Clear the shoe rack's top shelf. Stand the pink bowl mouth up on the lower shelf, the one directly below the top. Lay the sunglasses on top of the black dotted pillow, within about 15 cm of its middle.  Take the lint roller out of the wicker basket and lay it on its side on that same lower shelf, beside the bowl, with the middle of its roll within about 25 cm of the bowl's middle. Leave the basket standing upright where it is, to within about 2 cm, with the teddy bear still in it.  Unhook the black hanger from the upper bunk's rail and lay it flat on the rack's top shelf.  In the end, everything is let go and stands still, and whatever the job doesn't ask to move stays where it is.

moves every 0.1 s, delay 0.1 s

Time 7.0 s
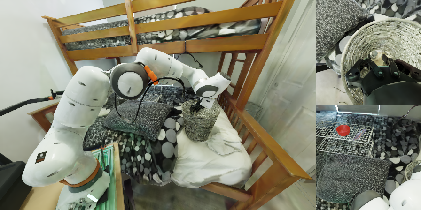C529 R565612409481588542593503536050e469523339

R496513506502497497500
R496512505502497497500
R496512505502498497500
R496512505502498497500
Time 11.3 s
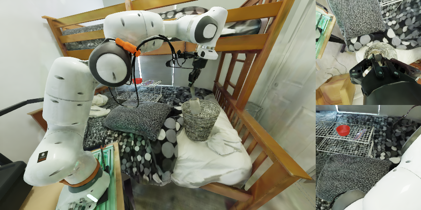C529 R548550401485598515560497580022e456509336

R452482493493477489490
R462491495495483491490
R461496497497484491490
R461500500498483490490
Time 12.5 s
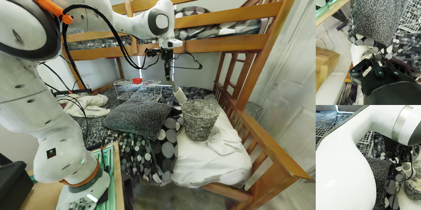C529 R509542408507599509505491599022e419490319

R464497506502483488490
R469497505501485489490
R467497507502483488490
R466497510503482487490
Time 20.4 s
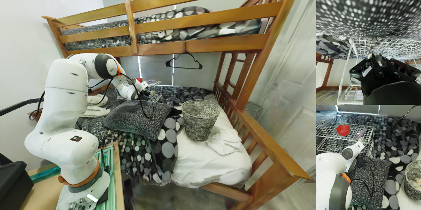C529 R464609501520568571404501527022e425513367

R501520506495501502490
R500520505495501502490
R500520505495501502490
R500520504496501503490
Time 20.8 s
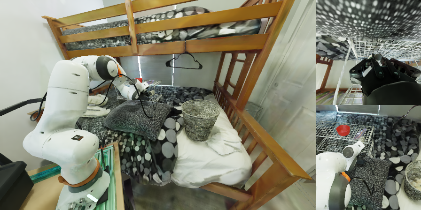C529 R464612503520570569404502527022e424515369

R501520504496501503490
R501520503496501503490
R501518503496501503490
R500515501497501503490
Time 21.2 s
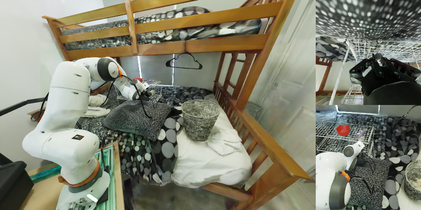C529 R465615505520571567404502527022e424517371

R500513500497501502490
R500511499497501502528
R499510499498501502528
R499509498498501502528
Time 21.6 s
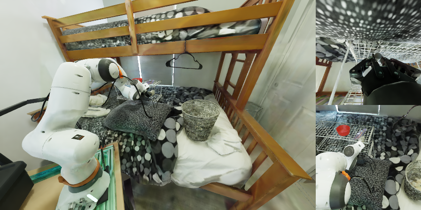C529 R465616505520572567404502526035e424518371

R499509498498501502520
R499507498498501502511
R500504499
hold
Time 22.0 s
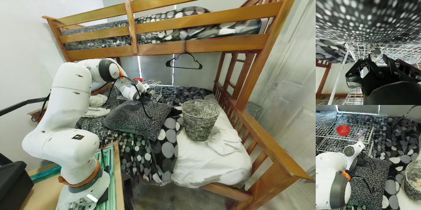C529 R465618505519573566404501526051e424518372

hold
hold
hold
hold
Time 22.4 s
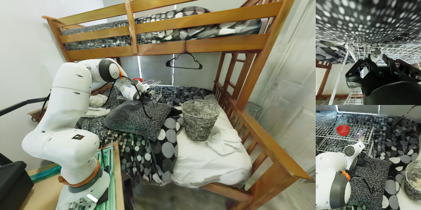C529 R465618505519573565404500527051e423518371

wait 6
R497490490
R494481479
R490468466
R486457452499498500500
R480447442496495499500
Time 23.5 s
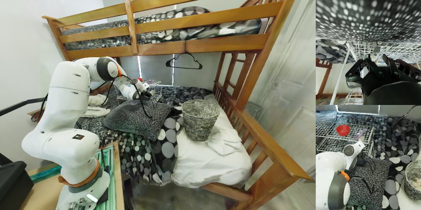C529 R464612502519573566404500527051e422513367

R476441434494492498500
R479456445494493498500
R477453447493492498500
R475451449492490497500
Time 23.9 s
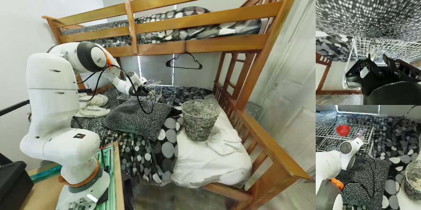C529 R459597490516575564402503522051e419502353

R472443468495493500492
R470435486499496503492
R471436511504501505494
R474441530506505507500
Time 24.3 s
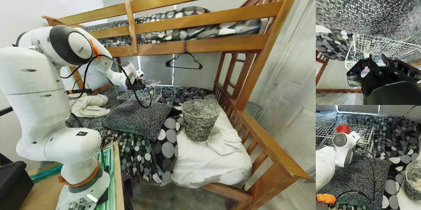C529 R450576487512576563402501518042e416495342

R477447545508507507500
R480450554508508507500
R482452560509508507500
R483453564509508507500
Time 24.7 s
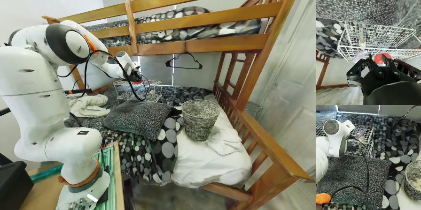C529 R444561498511572568403491524042e415496343

R486459559508508506500
R488465553507507505500
R493479538505504503500
R497490524503502501500
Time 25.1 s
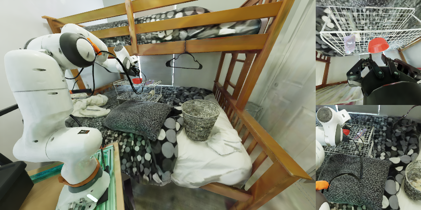C529 R440549513511567573406483530042e413499351

R500497514
R501499508
R500499505
R500499504
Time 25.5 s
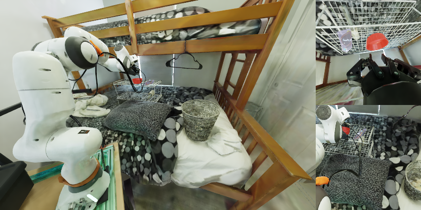C529 R440549515512567574407482531042e413501353

R499500503
R499500502
hold
hold
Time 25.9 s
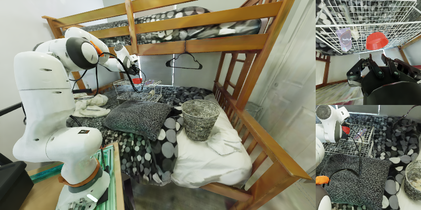C529 R440548515512567574406483531042e413501354

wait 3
R506509503
R513518507499501500500
R520529512
R525534517
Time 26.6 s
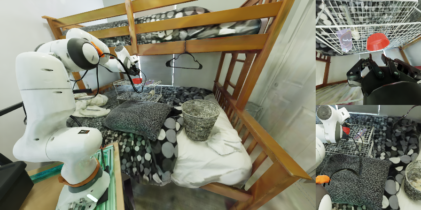C529 R443554516513568572407484533042e414503356

R520527516
R515522518
R510518518503498500500
R506510514503498500500
